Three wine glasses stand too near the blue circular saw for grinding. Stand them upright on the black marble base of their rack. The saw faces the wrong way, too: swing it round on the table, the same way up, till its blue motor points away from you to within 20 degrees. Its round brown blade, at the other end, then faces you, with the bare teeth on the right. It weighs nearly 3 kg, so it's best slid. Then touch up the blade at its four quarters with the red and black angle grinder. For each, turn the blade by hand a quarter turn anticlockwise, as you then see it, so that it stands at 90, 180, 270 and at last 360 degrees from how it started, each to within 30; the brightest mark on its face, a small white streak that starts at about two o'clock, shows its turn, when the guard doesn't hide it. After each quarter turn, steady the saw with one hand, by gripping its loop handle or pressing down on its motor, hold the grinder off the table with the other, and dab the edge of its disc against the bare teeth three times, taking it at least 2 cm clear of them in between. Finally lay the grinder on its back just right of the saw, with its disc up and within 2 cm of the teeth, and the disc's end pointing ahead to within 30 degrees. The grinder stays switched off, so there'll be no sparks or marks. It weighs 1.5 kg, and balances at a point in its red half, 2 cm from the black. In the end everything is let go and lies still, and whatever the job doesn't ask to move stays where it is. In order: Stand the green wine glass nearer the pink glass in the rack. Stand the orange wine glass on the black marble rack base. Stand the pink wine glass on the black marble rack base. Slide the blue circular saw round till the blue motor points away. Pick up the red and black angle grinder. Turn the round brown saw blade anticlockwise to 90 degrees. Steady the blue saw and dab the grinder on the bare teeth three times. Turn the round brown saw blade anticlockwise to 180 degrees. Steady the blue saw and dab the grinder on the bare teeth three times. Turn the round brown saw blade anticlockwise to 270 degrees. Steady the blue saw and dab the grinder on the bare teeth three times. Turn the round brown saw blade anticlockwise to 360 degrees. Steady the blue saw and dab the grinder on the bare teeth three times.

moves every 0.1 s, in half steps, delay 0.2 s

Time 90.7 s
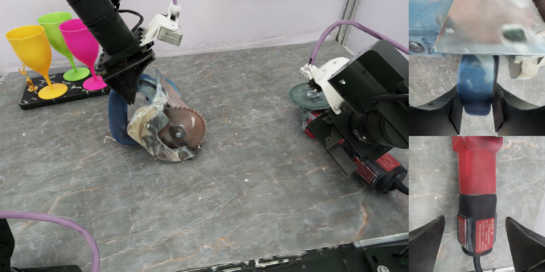C543 R566592343509566574581452533080 L462583371536593506516500401036

R508540549 L520510486493502493500
R505550557500492500500 L533514476489508491500
R494546564502490502500 L537508474487510490500
R486540565505488505500 L544486471488512486500
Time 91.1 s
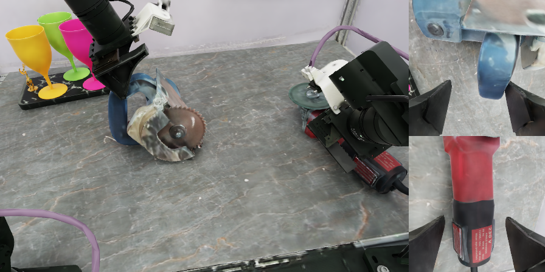C543 R569597346512567573581451531080 L458579375533593513522506403072

R482530562509488507500 L546470469486512484500
R484518550509490507500 L546474467484512484500
R484506534511490507500 L545478465484512486500
R485498522509492507500 L543490459479512487500
